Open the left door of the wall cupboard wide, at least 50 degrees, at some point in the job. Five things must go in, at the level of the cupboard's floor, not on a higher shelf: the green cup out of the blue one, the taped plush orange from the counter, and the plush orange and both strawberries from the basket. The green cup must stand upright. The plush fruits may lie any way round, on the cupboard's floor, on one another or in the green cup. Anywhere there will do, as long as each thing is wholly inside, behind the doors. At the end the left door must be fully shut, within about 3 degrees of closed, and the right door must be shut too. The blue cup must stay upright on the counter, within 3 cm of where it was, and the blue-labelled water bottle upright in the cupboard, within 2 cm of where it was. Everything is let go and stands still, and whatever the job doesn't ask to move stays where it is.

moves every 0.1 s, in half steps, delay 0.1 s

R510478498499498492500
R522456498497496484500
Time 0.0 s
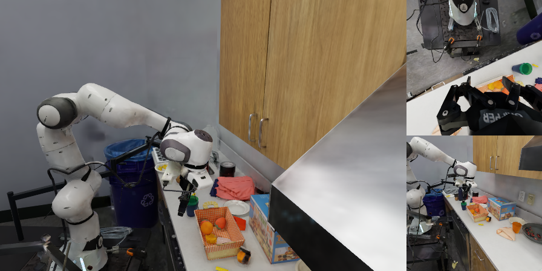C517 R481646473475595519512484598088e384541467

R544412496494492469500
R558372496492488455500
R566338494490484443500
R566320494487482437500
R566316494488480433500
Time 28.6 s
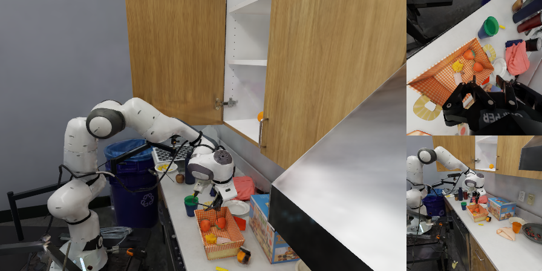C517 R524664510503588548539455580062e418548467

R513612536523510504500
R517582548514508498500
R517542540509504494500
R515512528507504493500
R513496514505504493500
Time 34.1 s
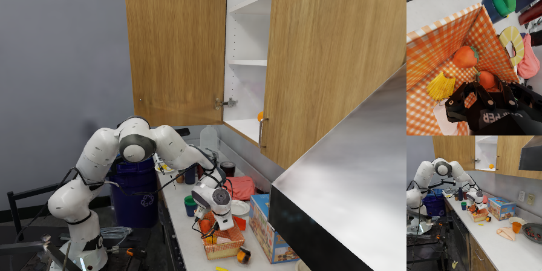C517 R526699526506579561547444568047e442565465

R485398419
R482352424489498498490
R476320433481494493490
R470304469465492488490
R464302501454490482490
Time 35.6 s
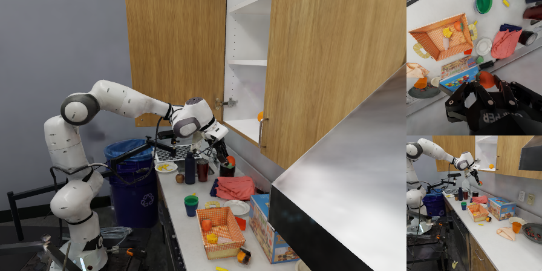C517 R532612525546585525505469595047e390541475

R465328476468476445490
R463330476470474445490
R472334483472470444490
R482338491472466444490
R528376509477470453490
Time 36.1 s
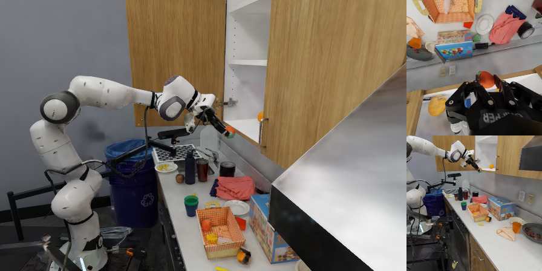C517 R531580526568569525481483597047e375541475

R572410530483476464490
R616454544488486480490
R652486554492492489490
R673508560493496495490
R683514558
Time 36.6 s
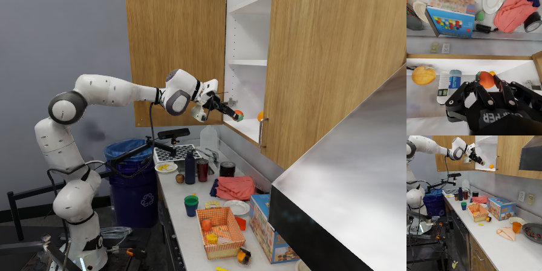C517 R544563533578555531464499593047e385542474

R683512554
R678504553
R663508546
R648516544
R610524533
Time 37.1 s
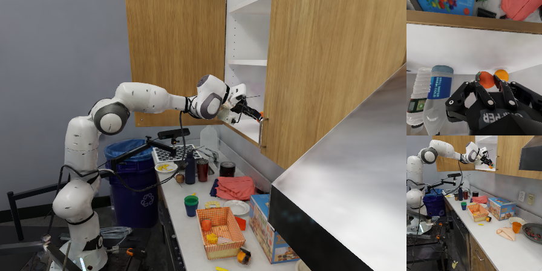C517 R574569545578554532462500593046e418549477

R581528520
R545514504498506500490
R521498492498506500490
R505486485496508501524
R499488482496508501524
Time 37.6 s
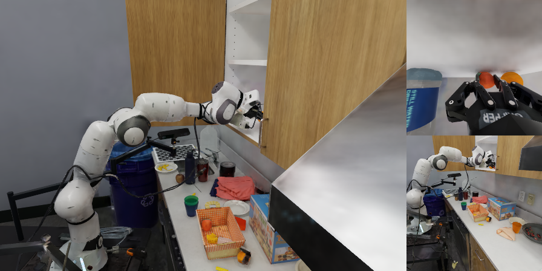C517 R587575551578553534461498592046e433559480

R497488482494508501524
R499490482494506501518
R497490482496506501505
R496492487
R494496491
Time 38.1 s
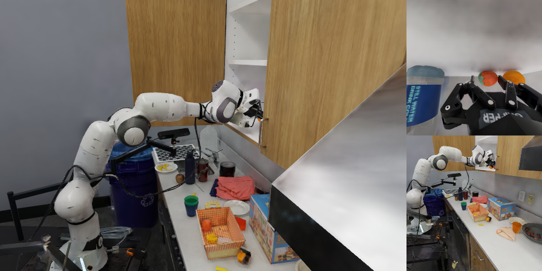C517 R587573549579553532463499593071e433559480

R495500495
R493500497
R495502497
R496502499
R496504499
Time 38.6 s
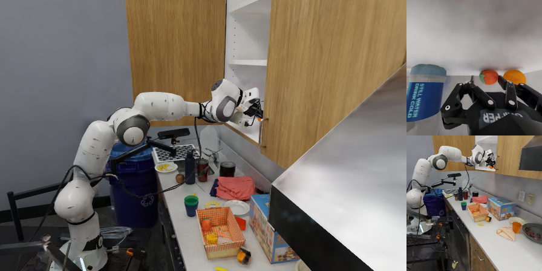C517 R587573549579553530464500593071e433559480

R496504499
R496504499
R498502498
hold
hold
hold
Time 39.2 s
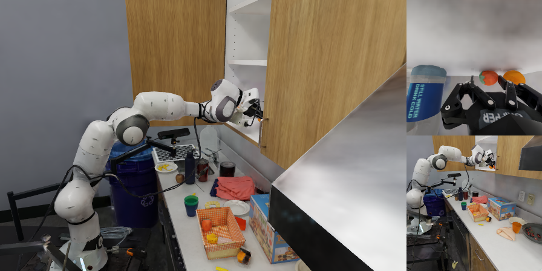C517 R587573548579554530464500593071e432558479

hold
R487484494
R472466489
R434452473
R397444460
R358458444
R332474435
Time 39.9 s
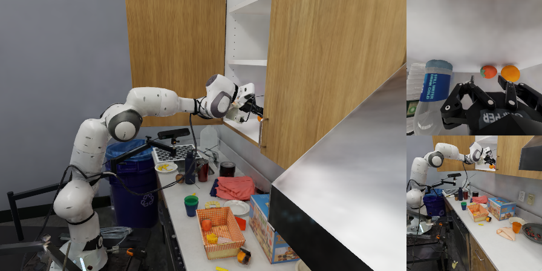C517 R582567545580553529465500594071e427554478

R319498421497498505500
R317516409495502507500
R332538394493510516500
R350554381492518522500
R383578369494526536518
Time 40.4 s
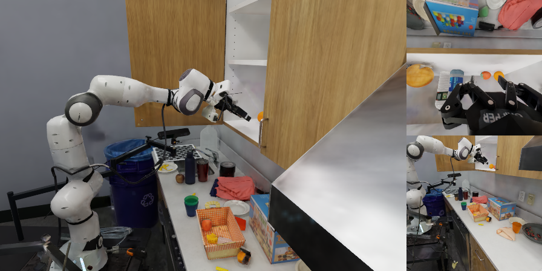C517 R553564532577557528467499594071e395542475

R413592367496530545518
R446604372501536551517
R470610379504538554500
R490616388507540552500
R501618392509540549500
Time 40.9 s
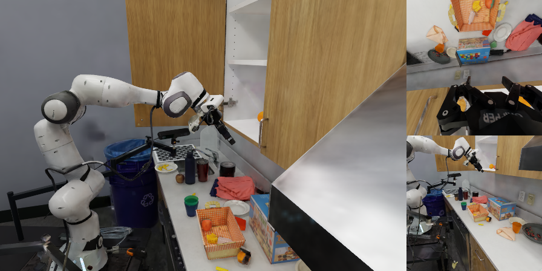C517 R534586502558581508492496600088e380541476

R512624400512540545500
R517628405514540542500
R522632411517542536500
R525634414518542533500
R528636418520542531500
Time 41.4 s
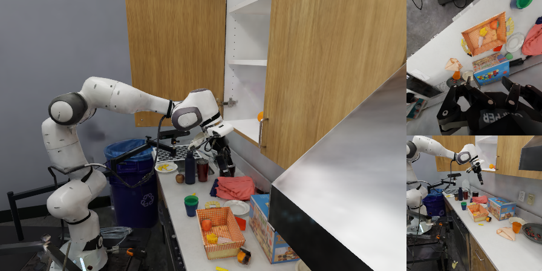C517 R531609482536593501521491597088e388541474

R528640420520542531500
R533642425524540530500
R540642428528540530500
R551642434534538528500
R563640442540538529500
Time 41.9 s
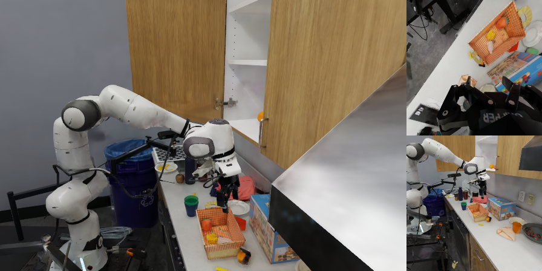C517 R530640461515599504554488584088e406544466

R575642452546536528500
R584644458548534528500
R591642486546534532500
R594640512541534535500
R594624550533532539500
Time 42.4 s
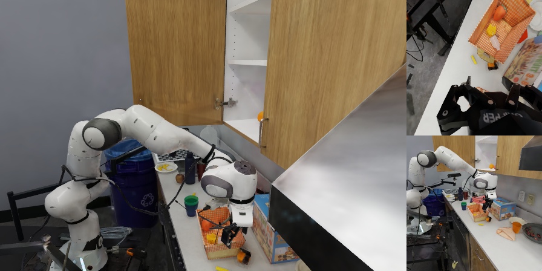C517 R535668449497597524576486564088e428556454

R593608579526528540500
R585580588521522535500
R576558586515516528500
R562534560511510516500
R548514538509504506500
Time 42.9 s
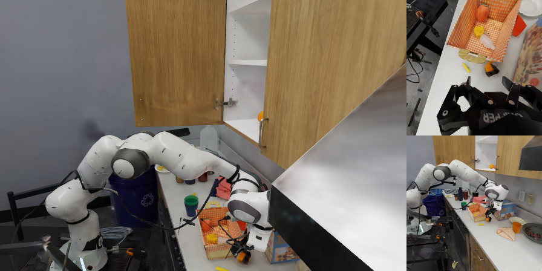C517 R543686458479591536587501549088e448576449

R536502522508500501500
R530498517508500499500
R526498518508500499500
R524500522508500499500
R524504520508498497500
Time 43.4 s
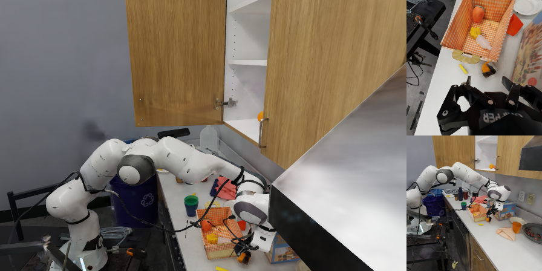C517 R546687460477590537588503547088e451581449

R521504515506498497500
R513502506
R506500501
R502496498
R497496496
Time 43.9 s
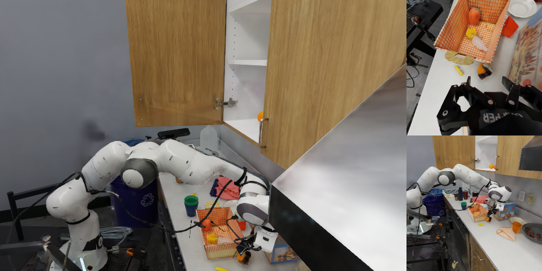C517 R549688462478589540588501547088e453584450

R496496499
R496498499
R496498499
R496498499
R496498501
R496498501
R496498501
R496498501
R496498501
R496498499
R496498499
R496498499
R496498501
R494516513502502500500
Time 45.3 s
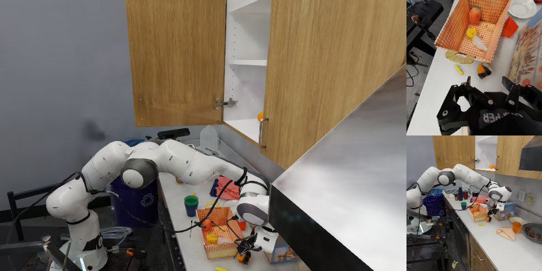C517 R549688462478589540588500548088e453584450

R495536527502504498500
R491568540
R491594550
R490594548
R496584543
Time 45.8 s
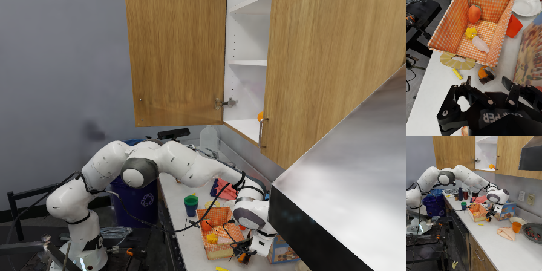C517 R546694465478588541588500547088e453583450

R505558530
R513534516
R518518509
R519512507501502494500
R519512507501502494500
